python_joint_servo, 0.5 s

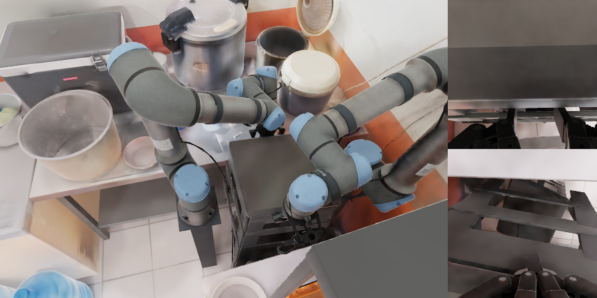R joints 194 -101 116 -97 -98 -82, -174 20 210, 18 -11 -98, -9 99 -13, 0. L joints 21 -94 128 -110 -117 -243, 136 -3 127, -50 3 -87, 6 100 0, 40. Camera -468 275 1067, 56 -10 -82, -19 -98 -1
right.servo_j([3.379, -1.760, 2.033, -1.693, -1.716, -1.436])
right.gripper.move(0.000)
left.servo_j([0.374, -1.649, 2.231, -1.919, -2.040, -4.243])
left.gripper.move(0.040)

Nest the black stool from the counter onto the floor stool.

right.servo_j([3.372, -1.747, 2.106, -1.801, -1.725, -1.388])
left.servo_j([0.350, -1.564, 2.240, -1.992, -2.038, -4.209])
